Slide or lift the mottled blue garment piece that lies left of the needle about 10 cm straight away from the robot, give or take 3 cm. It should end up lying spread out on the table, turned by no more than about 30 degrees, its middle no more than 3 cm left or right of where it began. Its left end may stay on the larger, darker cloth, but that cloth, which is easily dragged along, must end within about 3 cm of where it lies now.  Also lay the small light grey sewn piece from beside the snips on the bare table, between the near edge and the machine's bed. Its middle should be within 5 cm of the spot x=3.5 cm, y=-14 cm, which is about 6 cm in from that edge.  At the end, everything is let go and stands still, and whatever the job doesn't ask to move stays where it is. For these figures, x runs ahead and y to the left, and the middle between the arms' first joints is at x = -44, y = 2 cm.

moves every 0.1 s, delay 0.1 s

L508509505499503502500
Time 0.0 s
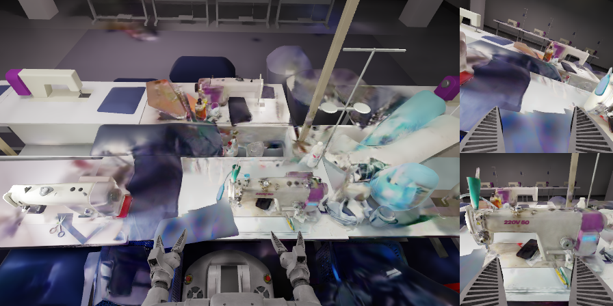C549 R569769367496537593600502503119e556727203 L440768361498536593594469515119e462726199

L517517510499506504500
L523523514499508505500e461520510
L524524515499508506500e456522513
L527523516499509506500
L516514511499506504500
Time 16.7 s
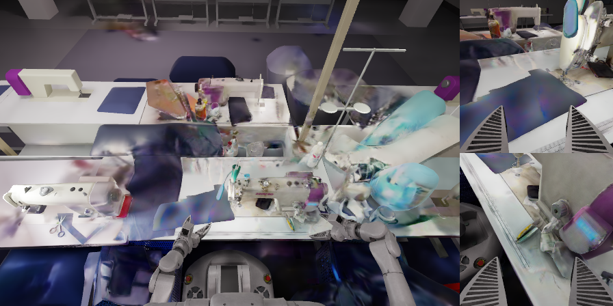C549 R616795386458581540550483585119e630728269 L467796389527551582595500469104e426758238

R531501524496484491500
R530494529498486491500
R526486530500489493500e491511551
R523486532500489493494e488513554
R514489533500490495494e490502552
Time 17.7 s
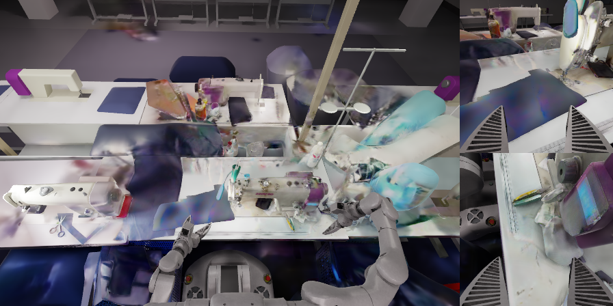C549 R631804396465592514517491598113e628718307 L467796389527551582595500469104e426758238

R503496510501497499500
R501495511501497500500
R500496510500497500500
R501493512
R499490512
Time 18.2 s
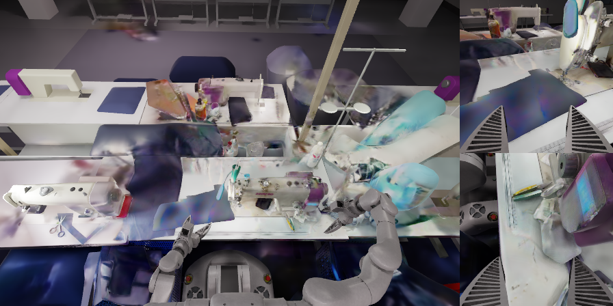C549 R633805398466593511512493599113e626716314 L467796389527551582595500469104e426758238

R498495506
R498498502
R498499501
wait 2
R497502507499503500500
R495505514498507500500
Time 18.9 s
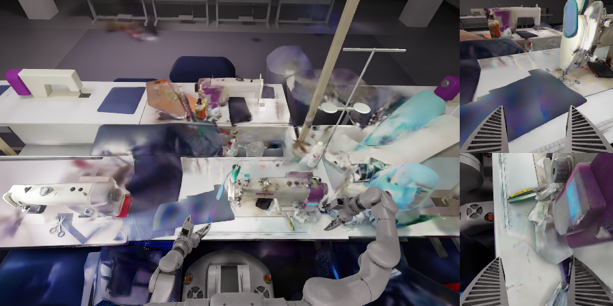C549 R633803401465593512512491599113e625715316 L467796389527551582595500469104e426758238

R494509520497510500506
R494511521496512500506
R494513516497508500505
R494515510499503500500
R495517505
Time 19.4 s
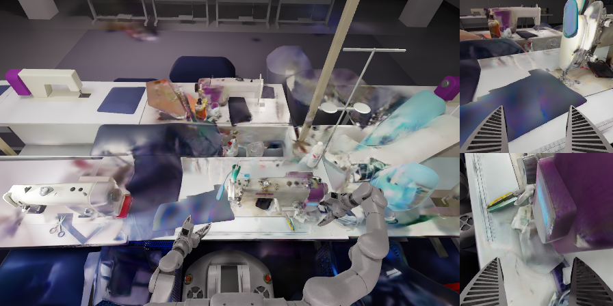C549 R629808408466593513526496596118e620718323 L467796389527551582595500469104e426758238

R495519501e496503503
R496522498e497504501
R495512507
R496506501
R498503491
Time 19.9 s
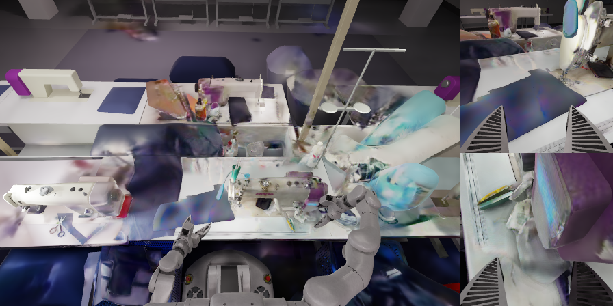C549 R627816409467593513526496596118e617720325 L467796389527551582595500469104e426758238

R504503482
R505503481
R506503482
R507503485
R507503487
